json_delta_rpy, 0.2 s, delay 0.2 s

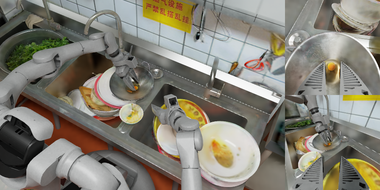R 510 -165 387, 53 62 -58, 76 -65 0, 56. L 660 64 239, 9 -44 -89, -99 -16 -2, 47. Camera -174 -462 1418, 53 30 -79, 50 -86 1

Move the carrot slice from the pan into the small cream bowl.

{"left": {"position": {"x": 1.5, "y": -0.4, "z": -4.1}, "rotation": {"roll": -0.2, "pitch": 0.0, "yaw": 0.0}, "grip": 0.29}}
